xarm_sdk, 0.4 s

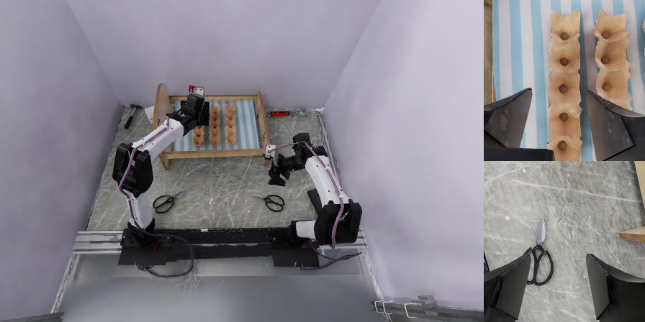R 231 -194 151, 11 69 -71, 98 -18 -2, 66. L 499 137 182, 82 4 -57, 2 -100 -5, 66. Camera -193 -20 974, 51 -5 -86, 0 -100 6
right.set_servo_cartesian([231.1, -193.7, 150.5, -178.7, -44.4, 78.8])
right.set_gripper_position(647)
left.set_servo_cartesian([499.2, 137.5, 181.7, -175.1, -55.1, -3.1])
left.set_gripper_position(646)

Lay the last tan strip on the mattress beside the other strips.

right.set_servo_cartesian([231.2, -193.5, 150.6, -178.7, -44.4, 78.8])
right.set_gripper_position(646)
left.set_servo_cartesian([420.9, 142.8, 195.8, -174.1, -52.6, -15.9])
left.set_gripper_position(645)
